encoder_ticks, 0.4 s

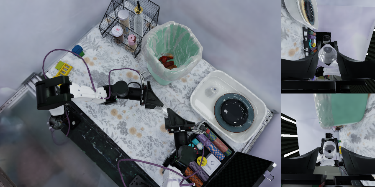R joints 8 87 27 60 -38 92, 347 -123 207, 70 71 -2, -3 0 -100, 82. L joints -38 106 49 57 18 -91, 348 -68 207, 57 -82 0, 1 1 100, 59. Camera 188 -95 963, 18 16 -97, 66 -75 0
2138,3042,2358,2729,1614,3093,82,1621,3257,2610,2695,2258,1007,59

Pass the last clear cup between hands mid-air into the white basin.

2137,3037,2357,2729,1620,3085,39,1623,3257,2611,2694,2263,1009,48
